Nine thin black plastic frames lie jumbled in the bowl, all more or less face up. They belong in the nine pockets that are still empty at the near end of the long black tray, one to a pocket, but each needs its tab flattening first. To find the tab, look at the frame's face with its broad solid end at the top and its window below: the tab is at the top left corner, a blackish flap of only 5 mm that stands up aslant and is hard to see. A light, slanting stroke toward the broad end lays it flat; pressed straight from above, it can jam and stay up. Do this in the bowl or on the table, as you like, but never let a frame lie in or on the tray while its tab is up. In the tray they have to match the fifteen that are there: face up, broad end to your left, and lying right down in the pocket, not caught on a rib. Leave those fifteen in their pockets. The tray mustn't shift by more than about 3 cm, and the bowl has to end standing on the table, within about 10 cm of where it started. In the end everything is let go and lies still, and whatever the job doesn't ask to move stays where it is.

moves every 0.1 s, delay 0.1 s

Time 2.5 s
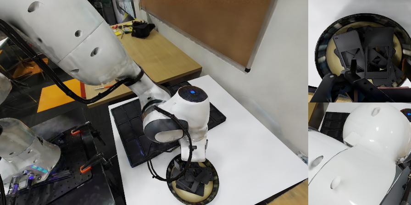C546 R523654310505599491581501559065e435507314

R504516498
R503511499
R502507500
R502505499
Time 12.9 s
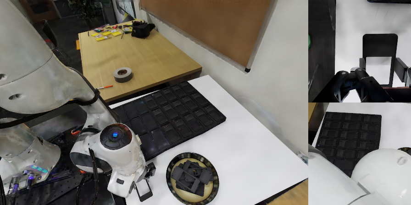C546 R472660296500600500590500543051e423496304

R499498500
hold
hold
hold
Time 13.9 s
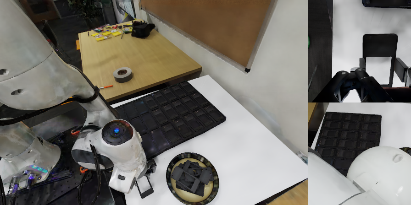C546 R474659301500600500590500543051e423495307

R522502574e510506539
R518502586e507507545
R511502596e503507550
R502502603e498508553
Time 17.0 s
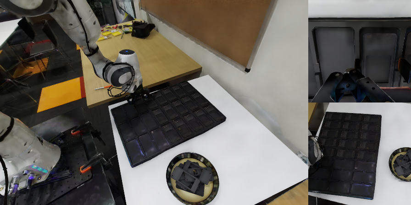C546 R463665407500600500590500543064e416506359

R500478500
R499466499501494498500
R498465498501488496500
R498481497501492497500
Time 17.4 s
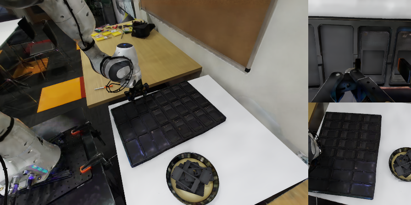C546 R463656408502600501588498548063e413501357

R499495498
R500503500
hold
hold
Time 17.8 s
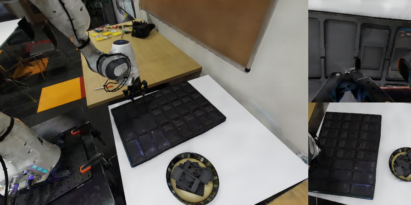C546 R463653407504600502585496552063e411498354

hold
R501499499e500500499
R506499495e502500498
R512499490500499500500e505500495
R519499484501498500500e508500492
R523499479501497500500e509501490
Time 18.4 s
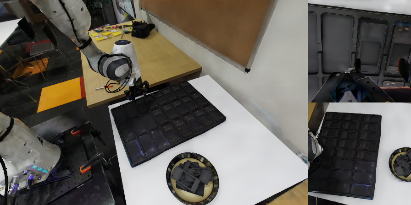C546 R466652405504600502585496553063e412498353

R526499475501496500500e511501488
R529499471501496500500e512501486
R532499467502495500500e513501484
R534499462502495500500e513501482
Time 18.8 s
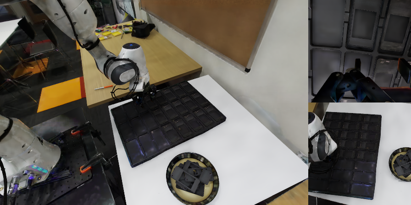C546 R480651391504600504581494558063e417498347

R534499458502495499500e513501481
R534499454502494498500e513501479
R533499450502494498500e513501477
R532499446502494498500e512501476
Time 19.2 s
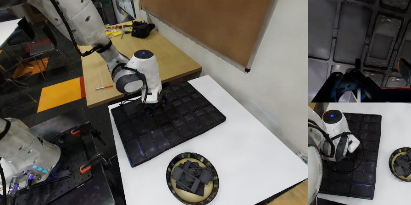C546 R494650371506600506576491564063e422498338

R530498444502494498500e511501475
R526498442501494497500e509501475
R523498441501494497500e508501474
R520499441500494497500e507501474
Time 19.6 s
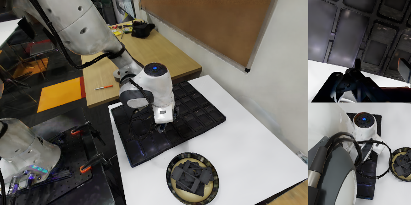C546 R505649346510599508570488570063e426499328

R517499442500495497500e506502475
R514499443500495497500e504502477
R510499446500495496500e503501478
R508499449500495497500e502501479
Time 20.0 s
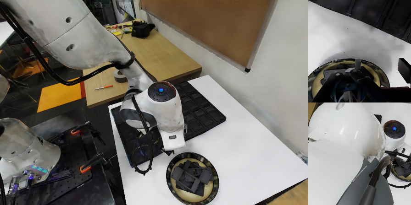C546 R511648321514599508564485575063e427499318

R505499454499496497500e501501481
R503499459499497497500e501501483
R501500466499497498500e500501486
R500500473500497498500e500501489
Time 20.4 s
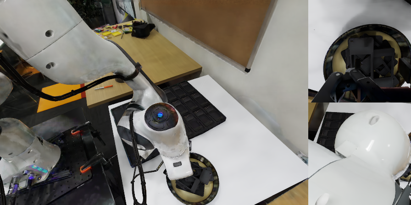C546 R513648303517598507559484579063e427499311

R500500481e500501492
R501500489e500501495
R500501497e501501498
hold
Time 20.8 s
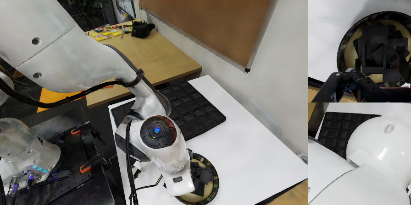C546 R513647298518598508558483580063e428500308

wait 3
R502514502
R504526504
R506532504
R506526502501501499500
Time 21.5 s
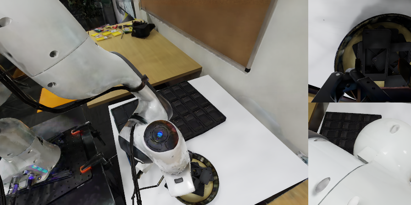C546 R513656299517598508558483580063e432504307

R505515501
R503510500
R502507501
R502504502
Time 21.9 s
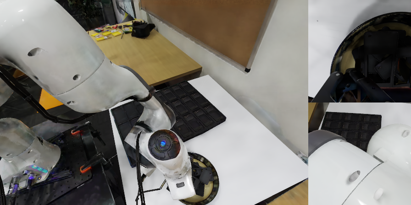C546 R515662300518598509559482579063e436509306

R501501500499500499472
R501500499499500499472
R499501500500500500474
R499501500500500500483
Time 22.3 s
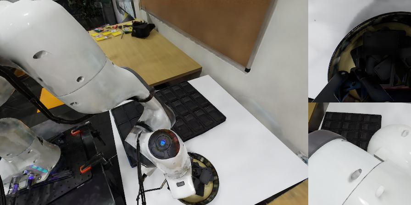C546 R515662300519598509558482579051e436509306

R499501500500500500484
R499501500500500500484
R499496500
R498492499
R497486499497500505490
R497483499495500511490
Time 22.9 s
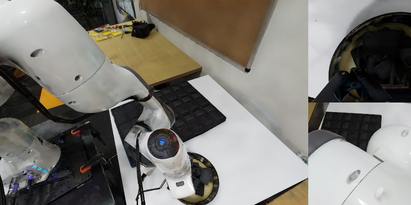C546 R514660299517598508559484579051e435508309

R500482501493500514490
R501484500493500514490
R499492494496501508490
R501496496
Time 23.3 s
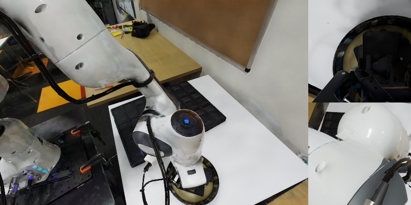C546 R514654300499600500560500580051e434506318

R500501498
hold
R502499500
R501498499
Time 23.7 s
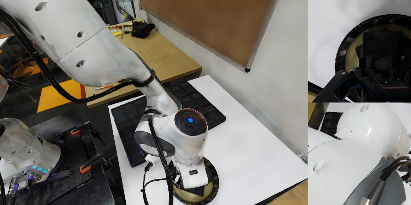C546 R514654299500600500560500580051e434506318

R501499499
hold
hold
R488499500500503500490
R475500499500506500490
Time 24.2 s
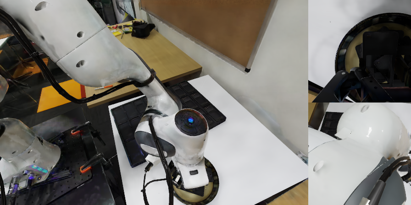C546 R514654299500600500561500579051e434506318

R467500498499507500490
R469500498499507500490
R471500499500507500490
R470500498500507499490
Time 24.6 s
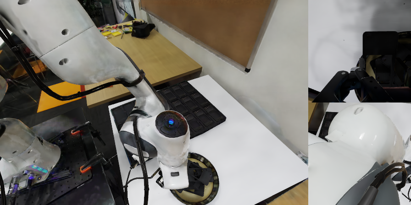C546 R502654298499600500569500573051e430501319

R469501498500507499490
R470502499500507500490
R471502499500507500490
R472502499500507499490
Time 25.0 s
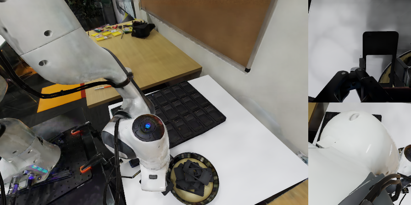C546 R488655297499600500577500564051e426497318

R470504499500507499490
R471506499500507500490
R474511499500507500490
R477515500500507499490
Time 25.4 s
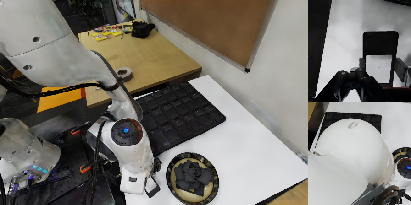C546 R477657297499600500583500556051e424496317

R485523499500507499490
R492528498499506500490
R500528500500506500490
R502524502500507499490
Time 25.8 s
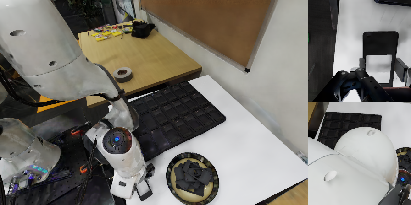C546 R471668296499600500588501547051e430501313

R502516501500504499490
R501511500
R501506501
R501505500
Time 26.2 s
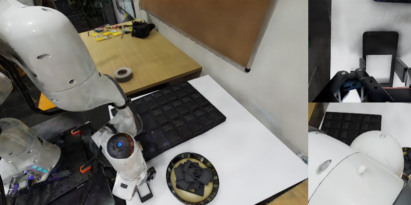C546 R471673297500600500590500543051e434506311

R500503499500500500514
R501502500500500500512
R501501501500500500512
R501501501500500500505
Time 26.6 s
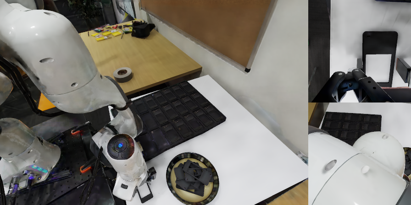C546 R471673296500600500590500543064e434507311

R500496500
R500491500
R501490510
R502494520
